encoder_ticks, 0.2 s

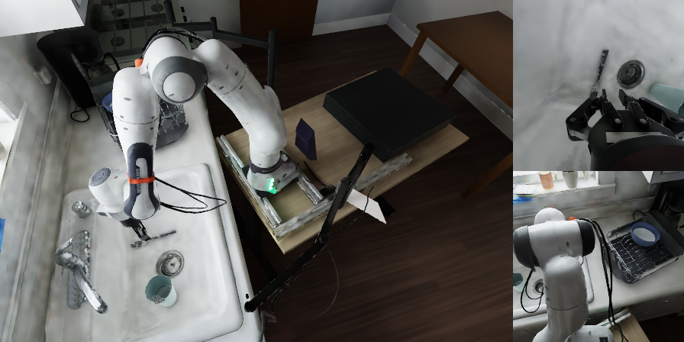R joints -22 32 16 -130 0 160 -16, 517 -18 -77, 0 15 -99, -15 98 15, 36. Camera 336 534 922, -28 -49 -82, -87 49 0
1800,2412,2230,567,2050,3866,1867,36

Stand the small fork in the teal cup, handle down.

1886,2469,2152,640,2028,3817,1976,36
